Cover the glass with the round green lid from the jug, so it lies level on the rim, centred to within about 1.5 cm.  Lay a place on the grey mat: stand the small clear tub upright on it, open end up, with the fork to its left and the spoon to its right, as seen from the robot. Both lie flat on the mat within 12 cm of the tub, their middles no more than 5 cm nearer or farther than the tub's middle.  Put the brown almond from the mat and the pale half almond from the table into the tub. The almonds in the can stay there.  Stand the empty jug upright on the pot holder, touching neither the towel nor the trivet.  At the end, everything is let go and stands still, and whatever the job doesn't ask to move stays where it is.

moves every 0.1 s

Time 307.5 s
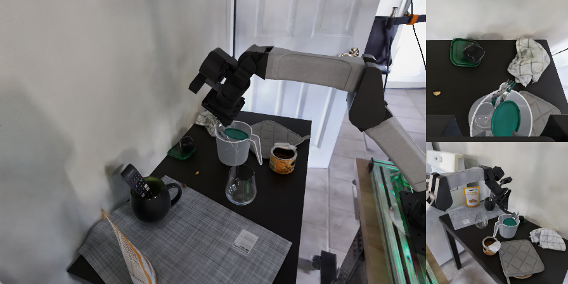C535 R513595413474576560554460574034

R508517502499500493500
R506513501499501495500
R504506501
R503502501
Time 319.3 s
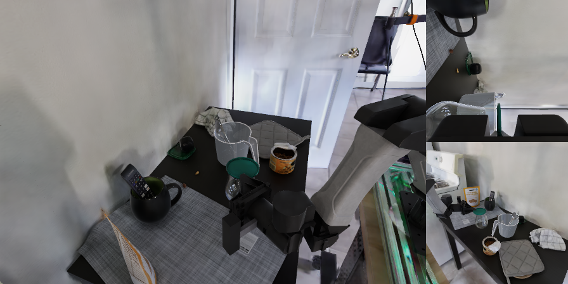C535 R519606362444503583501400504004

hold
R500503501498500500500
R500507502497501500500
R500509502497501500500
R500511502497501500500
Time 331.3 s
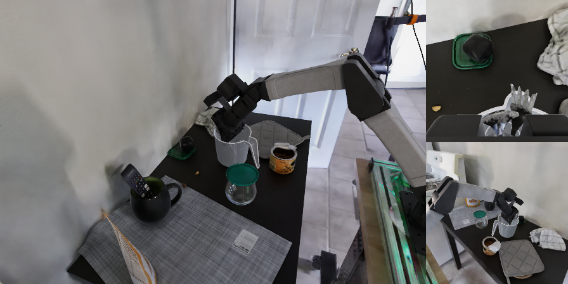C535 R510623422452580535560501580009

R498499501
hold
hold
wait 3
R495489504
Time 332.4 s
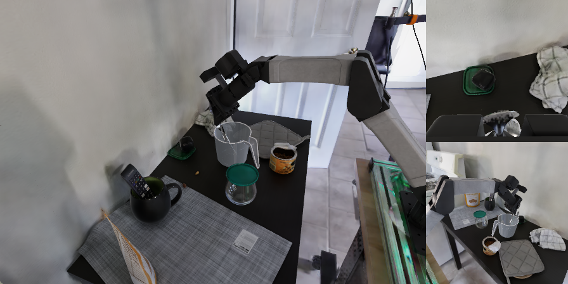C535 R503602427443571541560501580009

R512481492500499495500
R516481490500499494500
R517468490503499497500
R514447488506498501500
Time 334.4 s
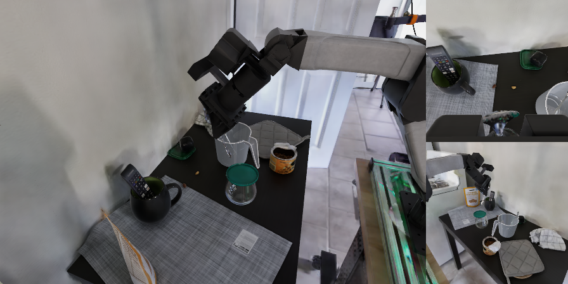C535 R503583372444576532549499587009

R508515458496502491500
R507521460496502489500
R507530462496502487500
R509545468496502482500
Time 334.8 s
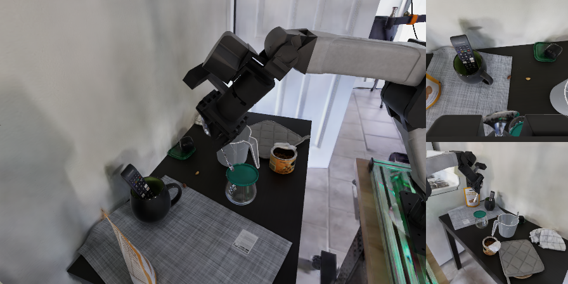C535 R503583359446579529547500588009

R511557474497502479500
R513562479498502477500
R515563486498502477500
R516561490499502477500
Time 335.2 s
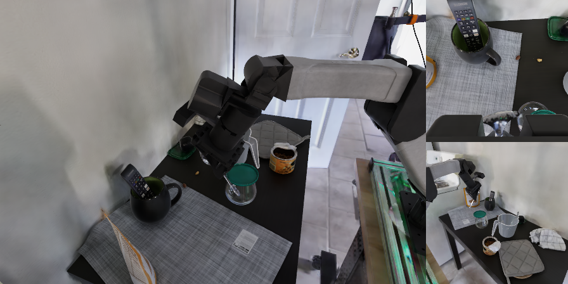C535 R504597352460588526546495589009

R516559493499501478500
R513544495499501483500
R514544495499500483500
R514546493499500482500
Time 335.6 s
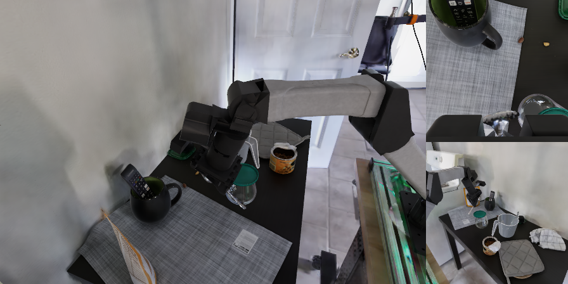C535 R506609351473593526545489589009

R513552492499499481500
R514557492498499480500
R516555492498499481500
R516545493498500484500
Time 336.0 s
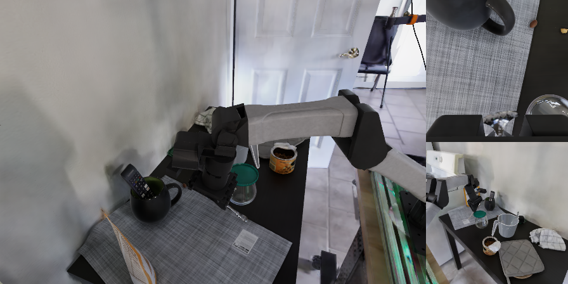C535 R507622350485596525543484589009

R513535494498500488500
R510528495498500491500
R508526495498500493500
R508523496499500493500
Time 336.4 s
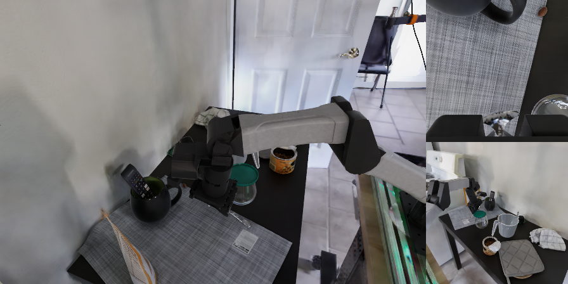C535 R508626350489597524542483589009

R508525496499500493500
R508528496499500493500
R507529496499500493500
R507530497498500493500
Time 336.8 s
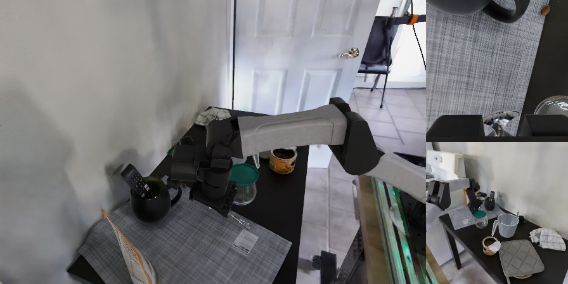C535 R508628350490597523542483589009

R508531496498500492500
R508529497499500493500
R508524497499500494500
R507520498499500495500
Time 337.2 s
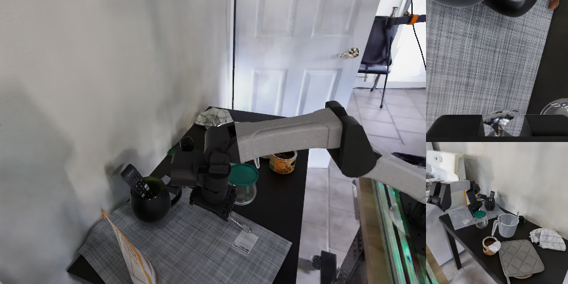C535 R508631350491597523541483589009

R507518498499500494500
R507517498499500495500
R507516498499500495500
R508515498499500495500
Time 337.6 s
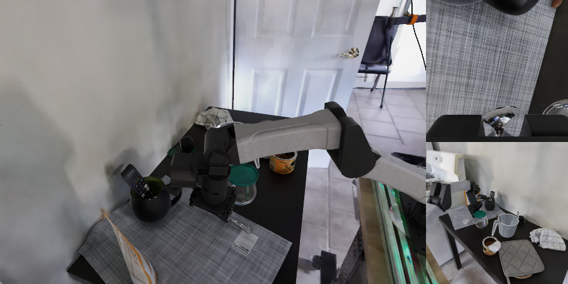C535 R508632349492597522541483589009

R507514498500500495500
R506511499500500496500
R504506499
R503499499
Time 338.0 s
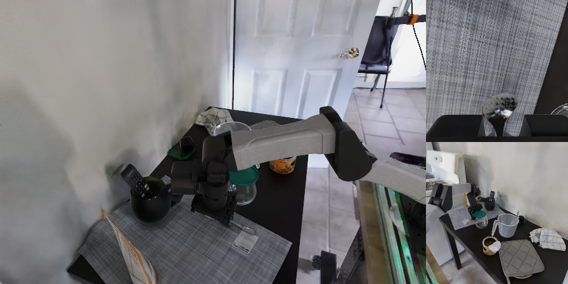C535 R510636349496597522540481590009

R502496499
R501496499
R500495500
R499495500
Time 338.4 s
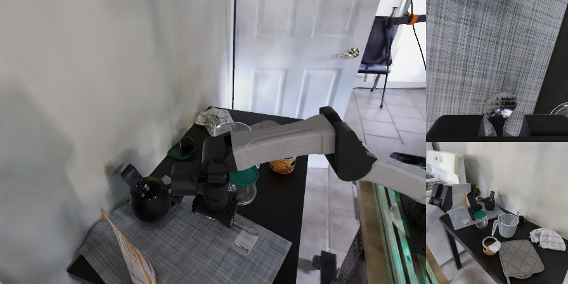C535 R510637349497597522540481590009

R498495500
R498495500
R498495500
R497496500
R497496500
R497496500
R497496500
R498496500
R498496500
R498497501
R498497501
R498497501500500501514
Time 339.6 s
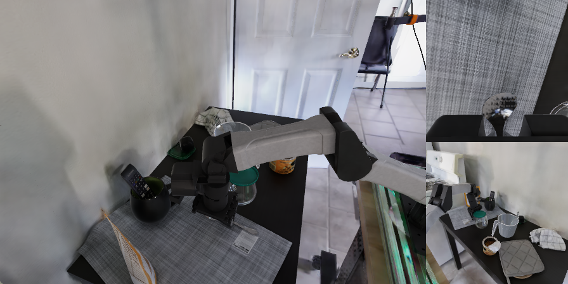C535 R510637349497597522540481590010

R498497501500500501512
R499497501500500501509
hold
hold
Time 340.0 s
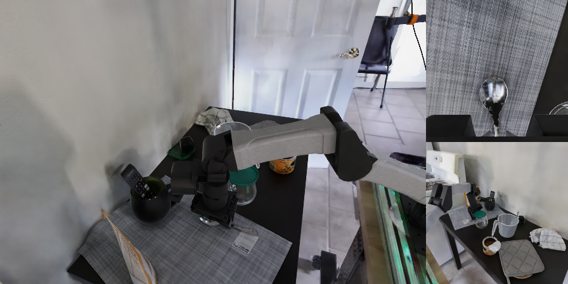C535 R510636349496597522540481590019

hold
hold
R501485498501500502500
R499469497503501506500
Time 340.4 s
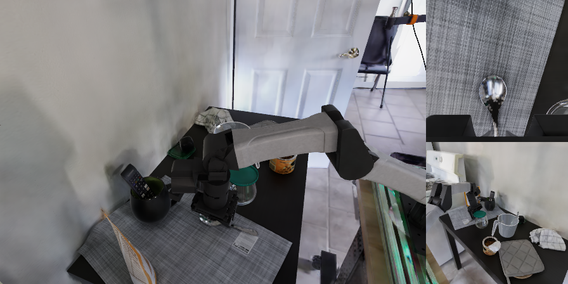C535 R510634349495597522540482590019

R497449496504501511500
R495436495505502516500
R494430495505503520500
R492431498505504523500
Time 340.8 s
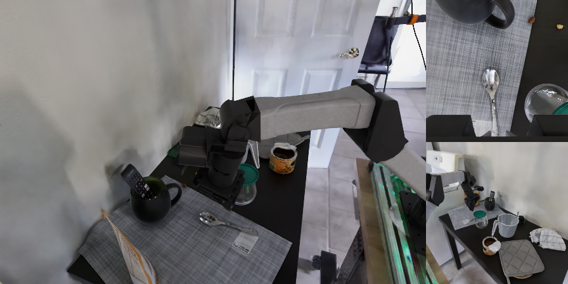C535 R510613347480594526544485589019

R492437508505505524500
R492442518505506524500
R494462531505506519500
R495479541505505515500
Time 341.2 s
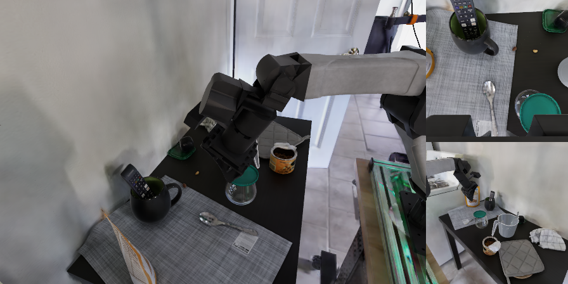C535 R510593350459586530549494587019

R497493551505505511500
R496503539504503506500
R495505536504501505500
R496504536504500506500
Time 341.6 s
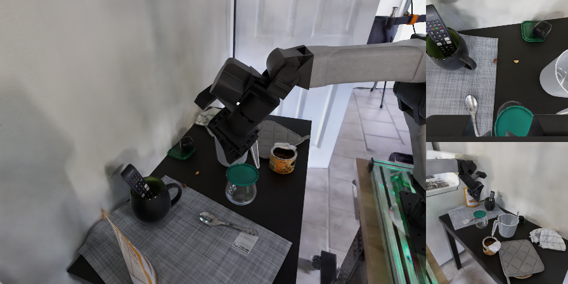C535 R512593363455582535554494584019

R500504541504500506500
R499501534503500505500
R497500536503500506500
R496501536502499506500
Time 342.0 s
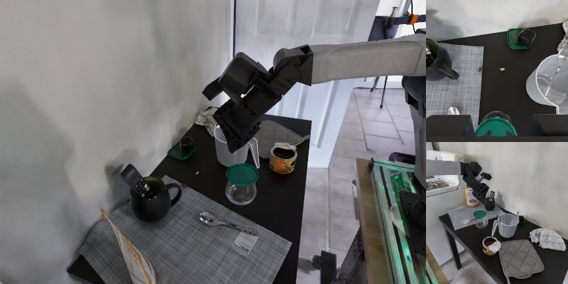C535 R514593375453579539557494582019

R500505539502499505500
R499504531501498504500
R500504534502499504500
R499503534502498505500
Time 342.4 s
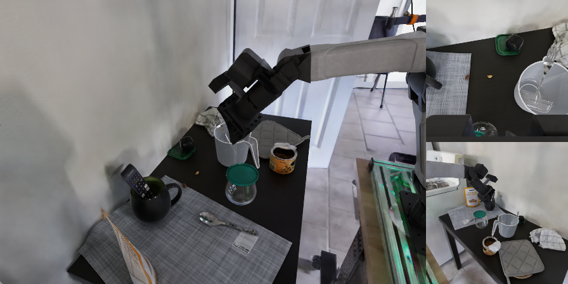C535 R516594386451577541559495581019

R500504540502498505500
R499503531502498504500
R500503534502499504500
R500504535502498504500
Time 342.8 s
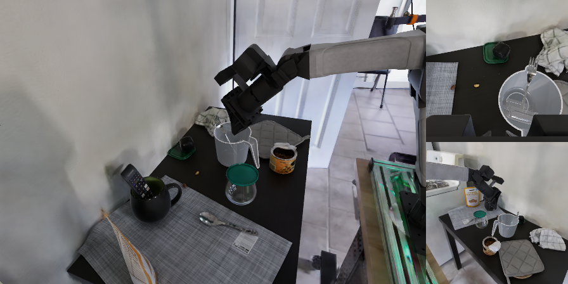C535 R517594398448574543561496579019

R502506540502498505500
R501507531502498504500
R501511534502499504500
R498513534503499504500
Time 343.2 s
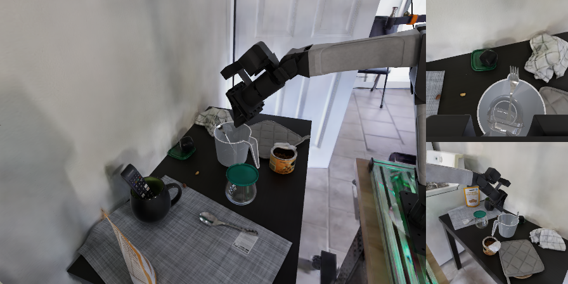C535 R520595409446571546562497578019

R496514537503499505500
R495516531502499503500
R493525525501499503500
R489535517
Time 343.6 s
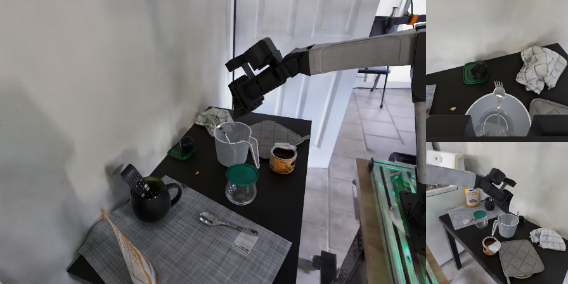C535 R520593418442565549564499577019

R488541512499498501500
R488542510
R490537509499499500500
R491531510
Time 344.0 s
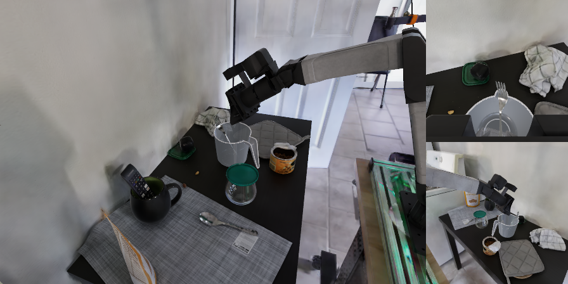C535 R517600420440564549563500578019

R493528510
R494529510499500500500
R495531510
R496533509
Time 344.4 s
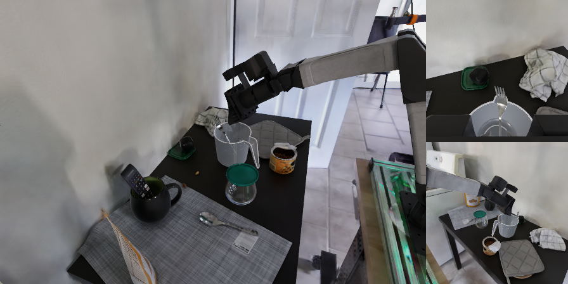C535 R516601422438561550563500577019

R497531507
R498529505498499498500
R499526504498499498500
R499525503498499498500
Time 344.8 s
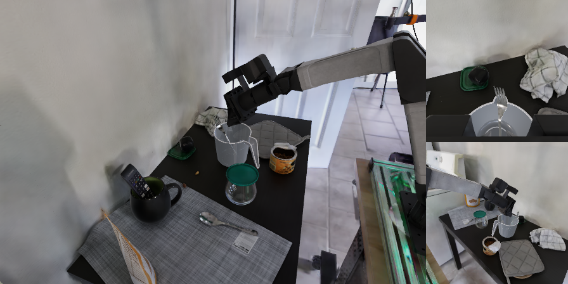C535 R515603422438560550563501578019

R499523504498499497500
R499523504498500497500
R500522503498500497500
R501516501498500497500
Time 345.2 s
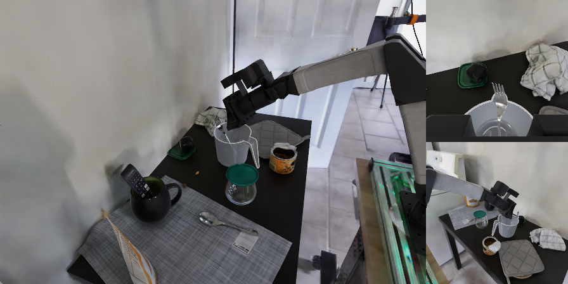C535 R515608423439563549563501577019

R500506500
hold
R500498500
R500498500
R500498500
R500498500
R500498500
R500498500
R500498500
R500498500
R500498500
R500498500
R500498500
R500498500
R500498500
R500498500
hold
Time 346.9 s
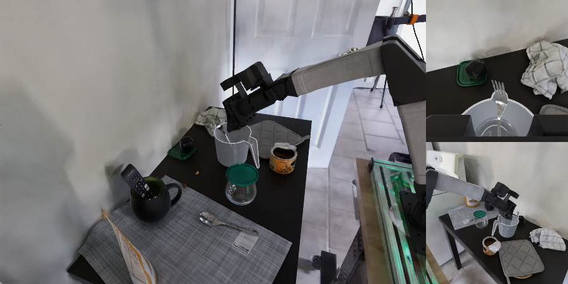C535 R515609423440563549563501578019

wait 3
R497507503
R494513506
R493516507
R492520508
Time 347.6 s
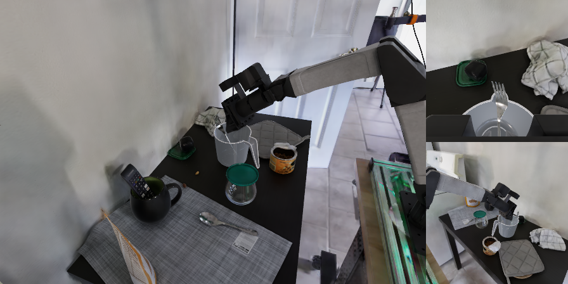C535 R514611424440564548563501578019

R492519508
R491514508
R490509508502499503500
R490506508502499503500
